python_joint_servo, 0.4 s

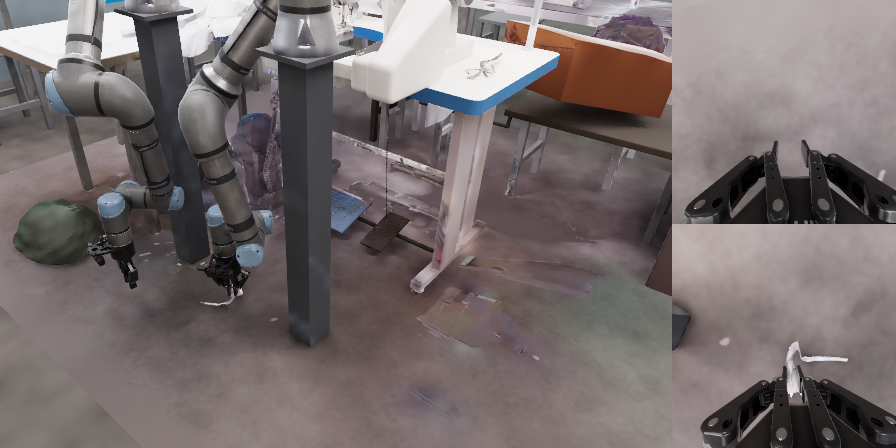R joints -315 -232 -52 12 90 -79, -84 -33 68, 3 -2 -100, -55 83 -3, 18. L joints -230 -230 -56 16 90 50, -292 238 86, -1 0 -100, 17 99 0, 40. Camera -857 -1141 1213, 63 54 -55, 66 -75 2
right.servo_j([-5.500, -4.056, -0.906, 0.212, 1.562, -1.377])
right.gripper.move(0.018)
left.servo_j([-4.010, -4.016, -0.975, 0.283, 1.571, 0.869])
left.gripper.move(0.040)

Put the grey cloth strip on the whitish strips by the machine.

right.servo_j([-5.133, -3.864, -1.310, 0.261, 1.527, -1.224])
right.gripper.move(0.000)
left.gripper.move(0.039)
